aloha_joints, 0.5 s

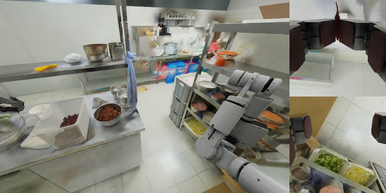R joints 153 -106 -63 -98 121 -142 -12, 360 -452 60, 1 -1 -100, 66 75 0, 101. L joints -16 7 140 81 -69 -111 -15, 535 837 243, 53 23 -82, -44 90 -3, 13. Torso joints 265. Base. Camera 54 -1 683, 82 1 -58, 0 -100 -1
[-0.277, 0.115, 2.442, 1.417, -1.211, -1.936, -0.263, 0.13, 2.679, -1.858, -1.096, -1.713, 2.112, -2.470, -0.201, 1.00, 0.265, 0.000, 0.000, 0.000]

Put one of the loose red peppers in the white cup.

[-0.336, -0.004, 2.493, 1.440, -1.208, -1.920, -0.174, 0.13, 2.679, -1.858, -1.096, -1.713, 2.112, -2.470, -0.201, 1.00, 0.265, 0.000, 0.000, 0.003]
